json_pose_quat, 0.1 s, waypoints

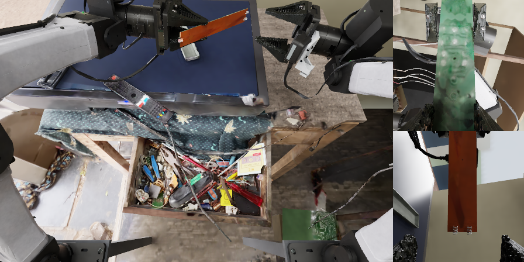R 464 -153 255, 31 95 4, 15 -9 99, 61. L 430 -10 275, -8 -99 -8, 13 -9 99, 30. Camera 63 -3 554, 44 1 -90, 0 -100 -1
{"right": {"position": [0.464, -0.153, 0.255], "rotation": [0.054, 0.166, 0.674, 0.718], "gripper": 0.061}, "left": {"position": [0.430, -0.010, 0.275], "rotation": [0.675, 0.733, 0.023, -0.074], "gripper": 0.030}}

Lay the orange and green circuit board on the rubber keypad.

{"right": {"position": [0.464, -0.153, 0.254], "rotation": [0.052, 0.174, 0.672, 0.718]}, "left": {"position": [0.431, -0.010, 0.269], "rotation": [0.671, 0.736, 0.035, -0.080], "gripper": 0.023}}
